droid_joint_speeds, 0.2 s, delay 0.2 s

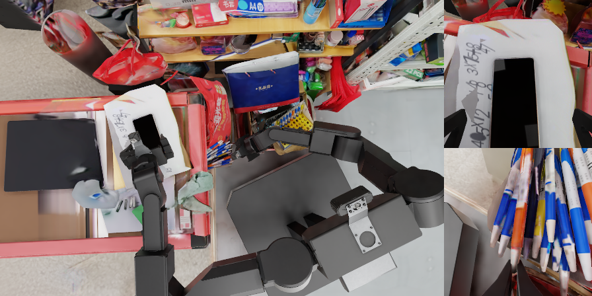R joints -32 1 63 -63 -14 39 36, 345 160 248, 2 60 -80, 99 7 8, 4. L joints 62 -77 -59 103 86 16 -51, 482 421 625, 68 -12 -72, -13 -99 4, 99. Camera 289 255 1654, 7 -4 -100, -43 -90 0

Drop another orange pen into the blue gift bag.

[0.00, 0.11, -0.11, -0.31, -0.21, 0.05, 0.31, 1.00, 0.00, 0.00, 0.00, 0.00, 0.00, 0.00, 0.00, 0.00]
